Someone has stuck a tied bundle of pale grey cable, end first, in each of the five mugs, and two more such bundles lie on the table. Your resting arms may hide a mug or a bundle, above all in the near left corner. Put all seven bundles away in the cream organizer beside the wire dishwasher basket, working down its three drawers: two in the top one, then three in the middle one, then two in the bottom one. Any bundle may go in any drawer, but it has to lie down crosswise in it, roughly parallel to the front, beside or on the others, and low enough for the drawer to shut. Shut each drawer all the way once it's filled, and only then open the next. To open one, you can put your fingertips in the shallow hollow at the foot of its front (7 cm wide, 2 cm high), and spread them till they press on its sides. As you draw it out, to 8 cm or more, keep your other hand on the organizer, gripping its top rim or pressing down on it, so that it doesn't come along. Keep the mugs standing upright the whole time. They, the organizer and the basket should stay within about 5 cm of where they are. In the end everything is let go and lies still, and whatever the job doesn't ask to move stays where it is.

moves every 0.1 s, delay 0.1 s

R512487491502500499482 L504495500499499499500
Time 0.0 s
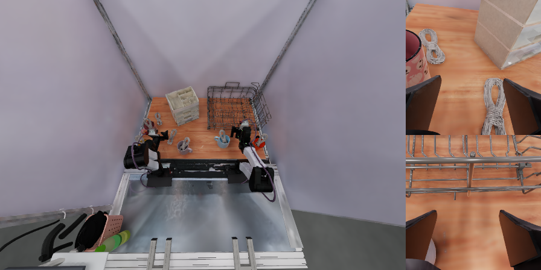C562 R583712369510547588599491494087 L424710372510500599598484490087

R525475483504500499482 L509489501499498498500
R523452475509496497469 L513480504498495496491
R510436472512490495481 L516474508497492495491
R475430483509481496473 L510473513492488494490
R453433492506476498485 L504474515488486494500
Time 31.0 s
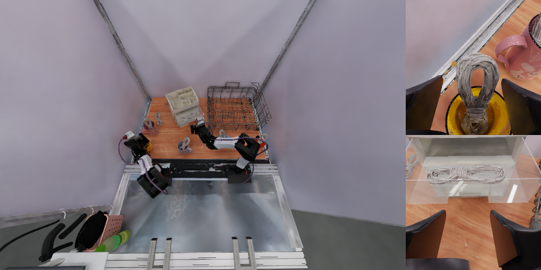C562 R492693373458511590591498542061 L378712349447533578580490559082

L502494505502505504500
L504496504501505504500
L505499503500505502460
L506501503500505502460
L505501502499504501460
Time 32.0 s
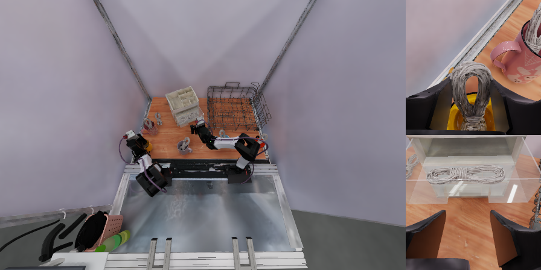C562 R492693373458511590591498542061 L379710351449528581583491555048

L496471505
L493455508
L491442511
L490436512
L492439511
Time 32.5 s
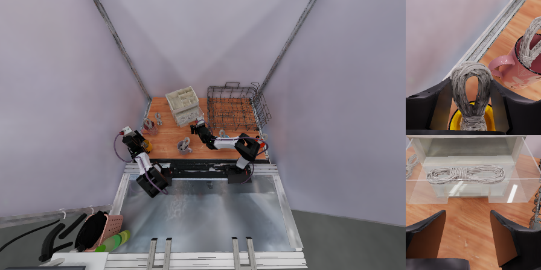C562 R492693373458511590591498542061 L377700353449529581583492555048

L503448514498503500490
L514456517495507500490
L537466523491515503490
L554472527488520506490
L567475526486524508490
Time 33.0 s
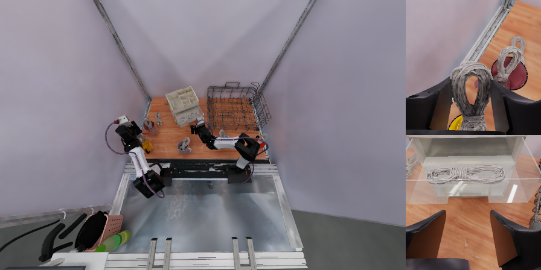C562 R492693373458511590591498542061 L383681362459530586590496544048

L570477524484525510490
L567476519484523512490
L565476517484522513490
L564476515484521513490
L563476515484521514490
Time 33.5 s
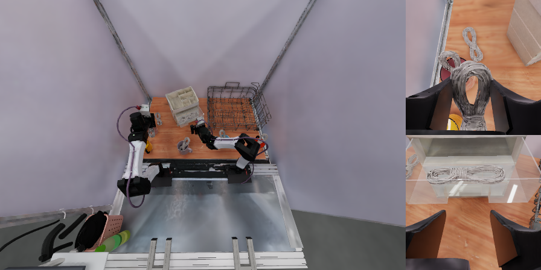C562 R492693373458511590591498542061 L415673373492543590599513503048

L563478516484520514490
L563480517484519515490
L564485518484518514490
L563488518484518514490
L563495518485519514490
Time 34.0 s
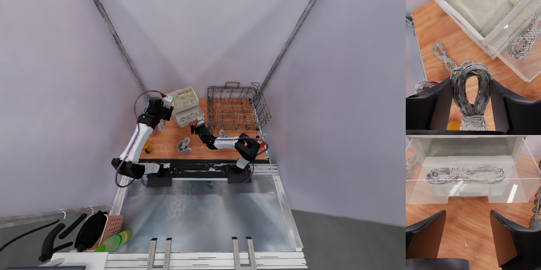C562 R492693373458511590591498542061 L447666383514559579591525466048

L563500518485520514490
L563510517485522515490
L563517518485524514490
L555528519485525513490
L547535520486525512490
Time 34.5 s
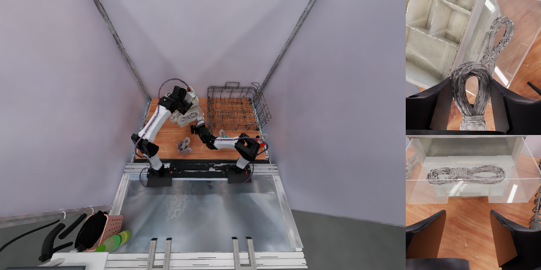C562 R492693373458511590591498542061 L476669394525574562571530436048

L529534518489521509490
L517529516492517507490
L506515506495511504490
L501500501498507501490
L498492498
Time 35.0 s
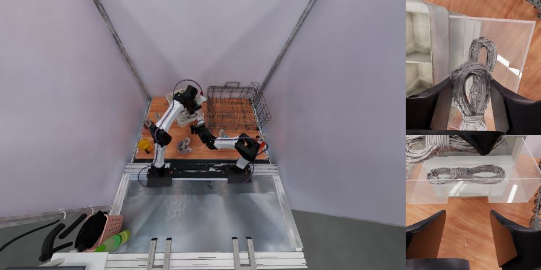C562 R492693373458511590591498542061 L488683402530584546550527418048

L496490497
L495490498
L495491498
L495491499
L496494500
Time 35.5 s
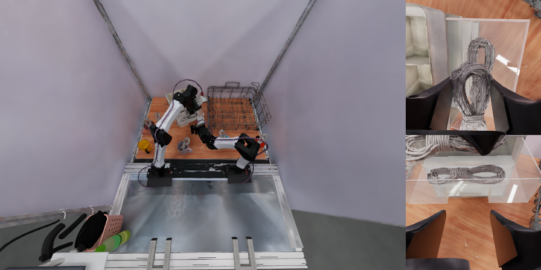C562 R492693373458511590591498542061 L488682402531584545548527416048

L497497499
L499501499
L500502499
hold
hold
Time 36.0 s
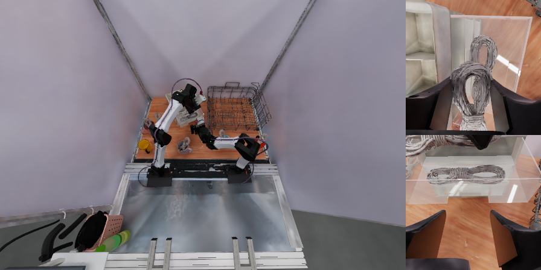C562 R492693373458511590591498542061 L487681402531584545548527417048

hold
L504508503502501500490
L507516506503502499490
L510525510505504498490
L514520514510506496490
L515512515511506496490
L515502516512505496490
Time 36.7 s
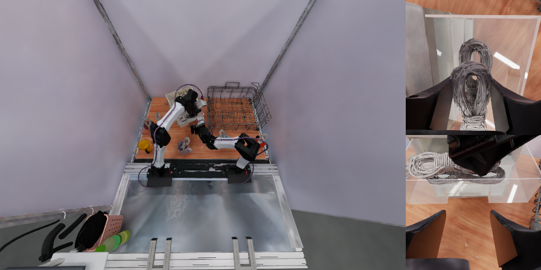C562 R492693373458511590591498542061 L488695402530586541546524415048

L514495519513504495490
L512497519512503495490
L509496515510503496490
L509496511507503497490
L508495508506502497490
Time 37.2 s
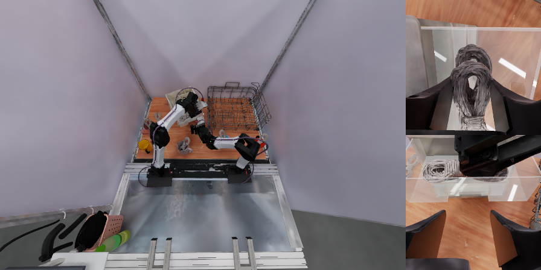C562 R492693373458511590591498542061 L490698405533583546545529415048

L508495507505502498490
L507496506505502498515
L507496505504502498515
L506496505504502498514
L503497501
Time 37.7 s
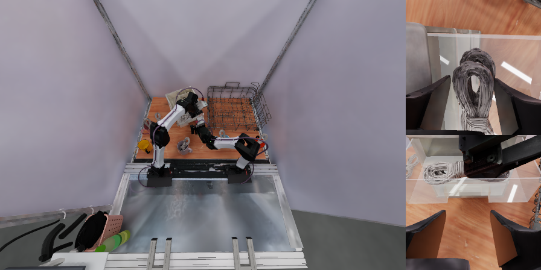C562 R492693373458511590591498542061 L491698408535580548545531416061

L501498499
L500498498
L499496498
L497483493
L496470489
L494455485
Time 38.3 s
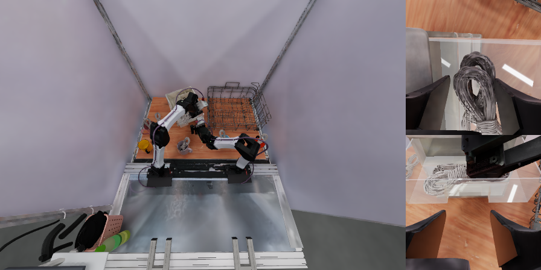C562 R492693373458511590591498542061 L492697408536579549544532416062

L493442484
L492439481499499501500
L491444476497497501500
L485463468493486499500
L480485463488476497500
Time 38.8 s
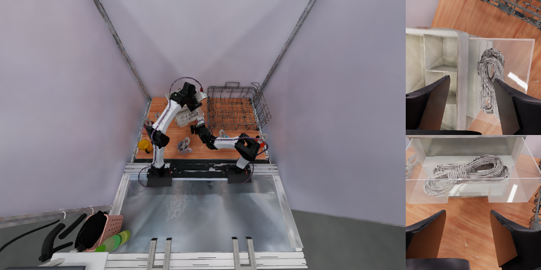C562 R492693373458511590591498542061 L491669406541571557547537420062

L470503463486466494500
L459496466490461492500
L446483474497457489500
L439472483504456488500
L432472495507455488500
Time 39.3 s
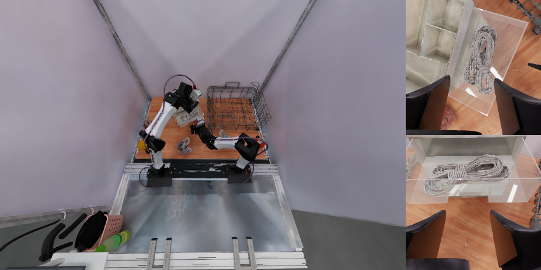C562 R492693373458511590591498542061 L481664394528574562573526436062

L426477507509454489500
L427485519509453490500
L431491524509454491500
L441496530509455491500
L447500534510456490500
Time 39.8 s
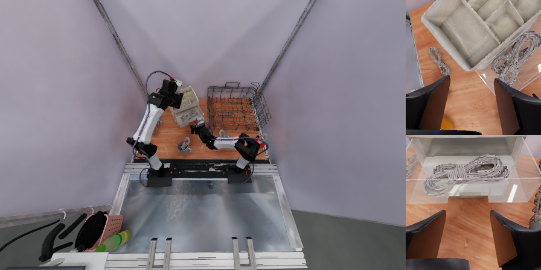C562 R492693373458511590591498542061 L455654395502563577596519482062

L458506539511456488500
L466513546511456487500
L476525547511460487500
L482533545511464488500
L485540534508474492500
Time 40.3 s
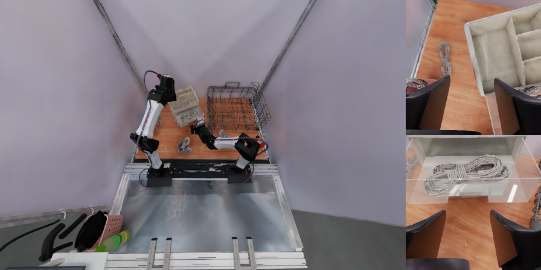C562 R492693373458511590591498542061 L443655407475556579596505527062

L485544527505481495500
L485546523503487498500
L485541520503490499500
L487530518505492500500
L488522515505493500500
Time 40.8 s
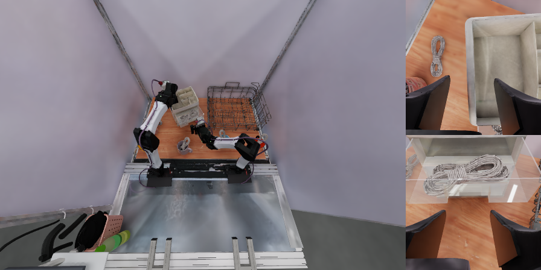C562 R492693373458511590591498542061 L441673413467557576592500540062

L490509512505494500500
L491501508505494500500
L491498506504494500500
L491500503502494500500
L490501501501495501500
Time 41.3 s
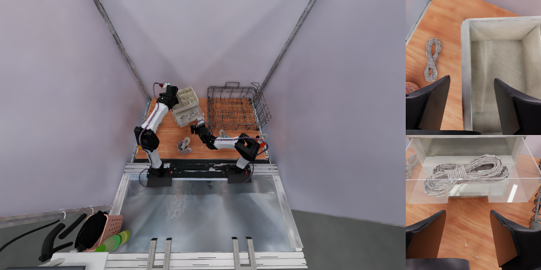C562 R492693373458511590591498542061 L441676417467554577591497541062

L490502500501494501500
L491502500500495501500
L493502500500496501500
L496502500
L498503500
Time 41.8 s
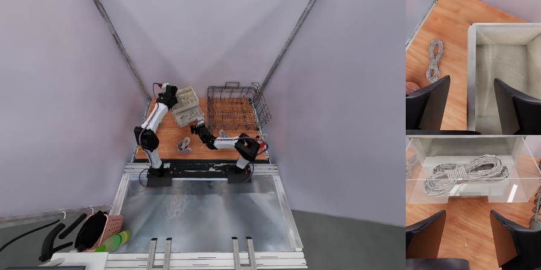C562 R492693373458511590591498542061 L438676417464553577590497544062

L500503500
L501503500
L501503500
L501503500
L501503500
L501503500
L501503500
L501503500
L501503500
R495500508500499500460 L501502500499501500460
R490500516500499500460 L501502500499501500460
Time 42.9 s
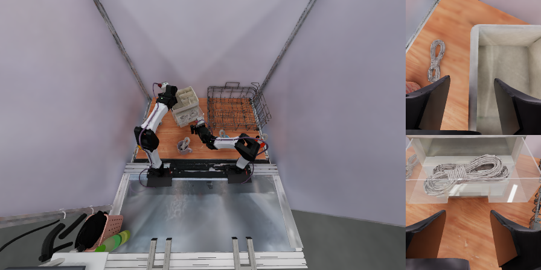C562 R492693373458511590591498542056 L438676417463552576589497545057

R485500522500499500460 L501502500499501500460
R483501525500499500484 L501502500499501500476
R485504526500499499488 L501502500499501500481
R485504526 L500502500499501500493
R482504532 L500502500499501500493
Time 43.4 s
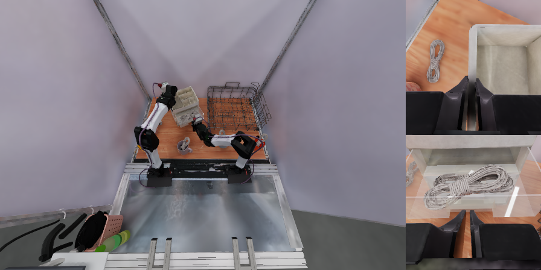C562 R487692379458509590591499543005 L438676417463552577589497545008

R480504537 L500502500499501500493
R478503540
R478503541
R478504540500498498500
R478504540500498498500
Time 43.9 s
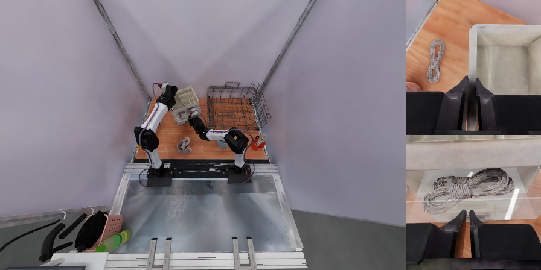C562 R480692393459509591591500541004 L438676417463552577589497545008

R482505533500498497500
R485505527499498497500
R489505520499498497500
R490505518499498497500
R494506514500498498500
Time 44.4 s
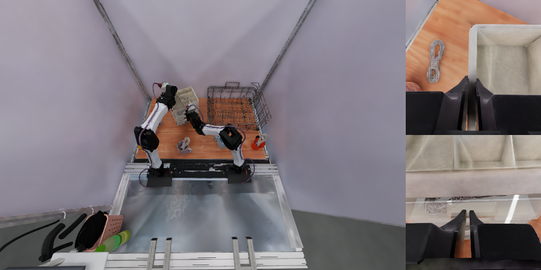C562 R474692403458509590591500542004 L438676417463553577589497545008

R496507511
R498507507
R499506507
R504506497
R510506487
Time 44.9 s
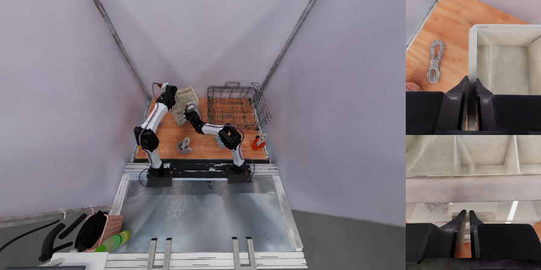C562 R473692404457510590590500543004 L438676417463553577589497545008

R516511477500501498500
R519511469500502498500
R520514479504506502500
R518519489508509505500
R506524502508513506500
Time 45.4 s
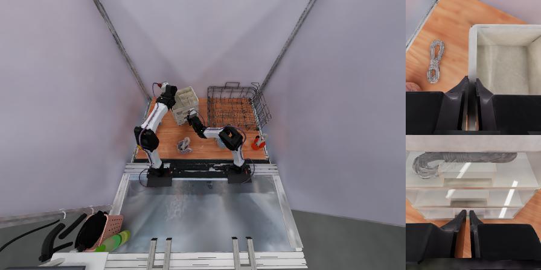C562 R479703397459516590591496542004 L438676417463553577589497545008

R495533510505516504500
R489528514502513502500
R485511514502509503500
R489492516503506505500
R491486518503505505500
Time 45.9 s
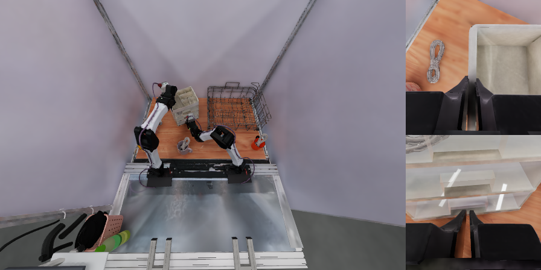C562 R476715399470513594595495531004 L438676417463553577589497545008

R496494513502504503500
R500505508500503501500
R504510505498503499500
R504508504499503499500
R504506504
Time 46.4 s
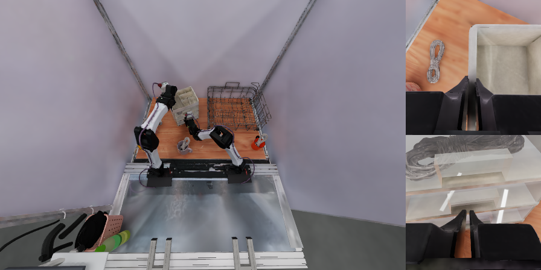C562 R473711402471508595595498530004 L438676417463553577589497545008

R504505504
R503505504
R503503503
R501501502
hold
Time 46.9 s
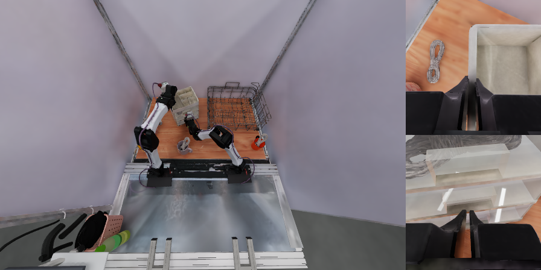C562 R474713403473509596596497527004 L438676417463553577589497545008

hold
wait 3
R498502502499496500500
R497502504499493500500
R496503506499489500506
R495503507499487499506
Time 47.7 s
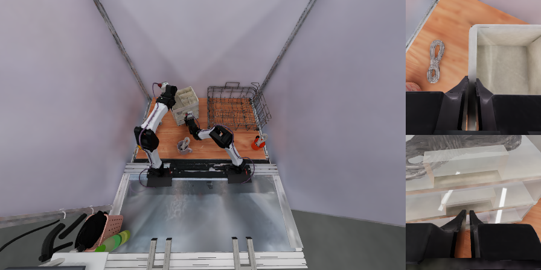C562 R474713404471509595596498529005 L438676417463553577589497545008

R494505504499486499515
R492507501499485499511
R492506497500488499528
R493504496500491499521
R494502495501494499515
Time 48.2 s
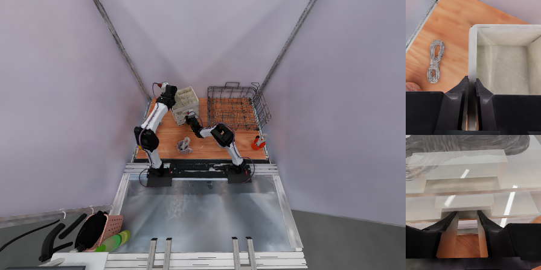C562 R475714407462511592592499539032 L438676417463553577589497545008

R496502495501495500500
R497502495501496499500
R498501496501496499500
R499502497
R500501497
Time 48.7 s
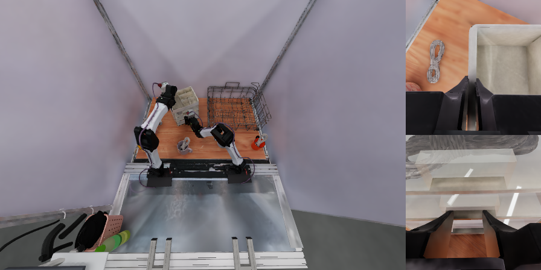C562 R473714406458511590591499542040 L438676417463553577589497545008

R501501498
hold
hold
hold
hold
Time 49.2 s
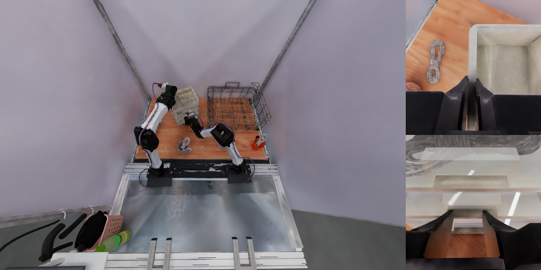C562 R473714406456510589590498544040 L438676417463553577589497545008

R501501500499501500538
R501501500499501500538
R501501500499501500528
R498501498499499500512
R498501498499499500512
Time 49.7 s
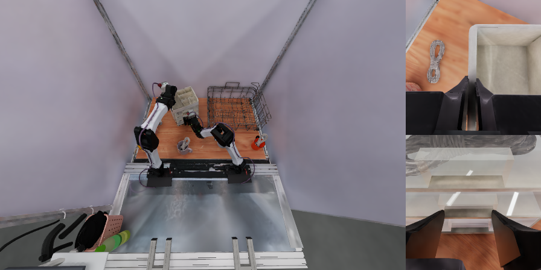C562 R474714406458510590590498543065 L438676417463553577589497545008

R498501498499499500512
R504497488499499500512
R509493477499500500512
R516493467499500500512
R520492464499501500512
R520492463500501501512
R520492463501501501512
R520492464502501502512
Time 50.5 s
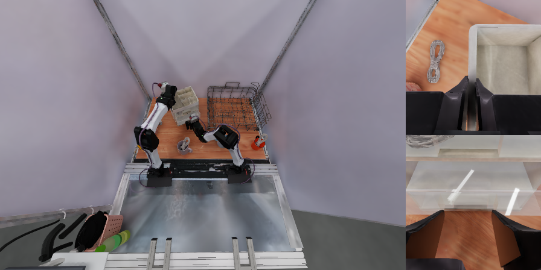C562 R480714394456513589590497544066 L438676417463553577589497545008

R519492465502502502512
R516491471502502502512
R514487478503503503500
R507475492505504507500
R503469500506504509500
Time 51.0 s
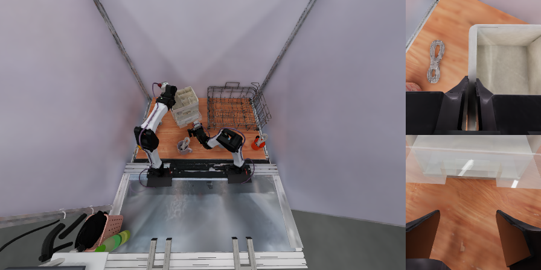C562 R487720380455519587588494547078 L438676417463553577589497545008

R500469505506504509500
R500473505506503508500
R500475504505503508485
R500475504505503508485
R500477504505503507489
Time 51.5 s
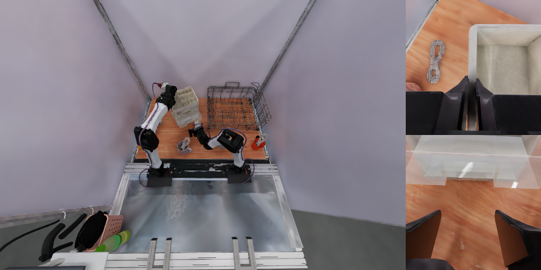C562 R488717379456516588589495545070 L438676417463553577589497545008

R499483503503502505500
R499492501502501503500
hold
R498502499
R499504499
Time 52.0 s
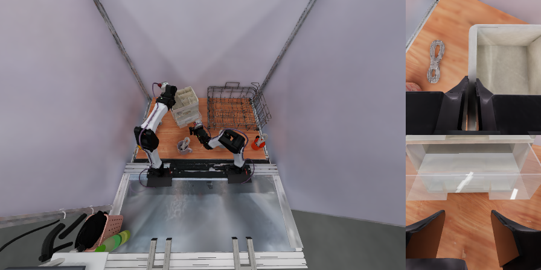C562 R488711380457509590590498543064 L438676417463553577589497545008

R499505499
R500504500
R500504500
R500504500
R500504500
R500504500
R500504500
R499504500
R500504500
R500504500
R499504500
R499504500
R502505504499506498460
R505505508498512498460
R499503508499514499460
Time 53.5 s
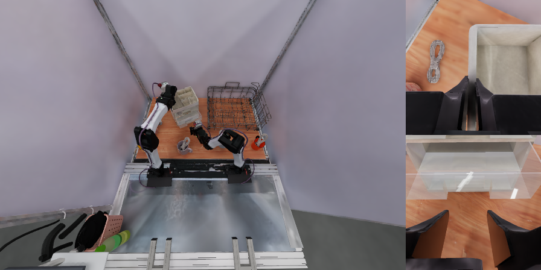C562 R488712381458510590591498542039 L438676417463553577589497545008

R493498507501514501481
R492497508502511501486
R495498511501508501500
R498497515501506500500
R497496516501504501500
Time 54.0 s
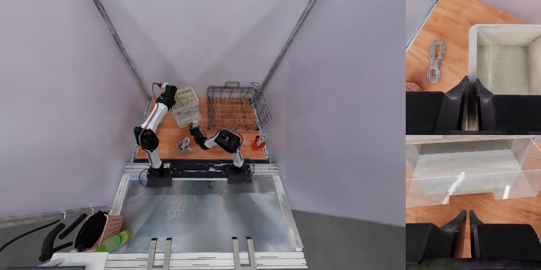C562 R484713382467510594594498533004 L438676417463553577589497545008

R499496514501504500500
R502498511500504500500
R504498508500503499500
R504498506500503500500
R503497507500503500500
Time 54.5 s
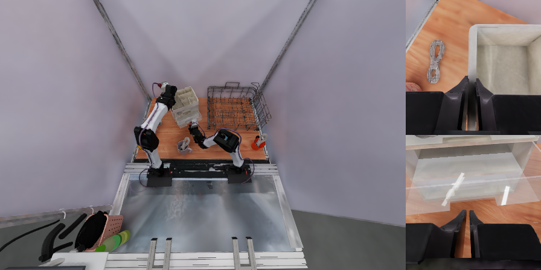C562 R482713384468509594595498532004 L438676417463553577589497545008

R503496507
R503497506
R503498504
R502500501
hold
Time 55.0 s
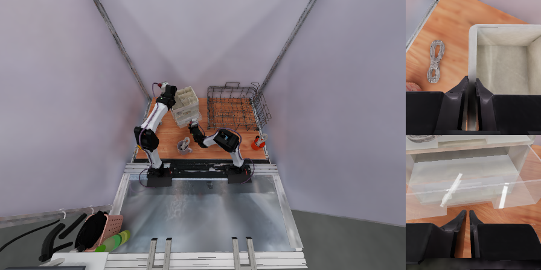C562 R483712386470509595595498530004 L438676417463553577589497545008

hold
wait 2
R500500502500499500500
R501502504500498499500
R500504505499496498500
R499505506498494498500
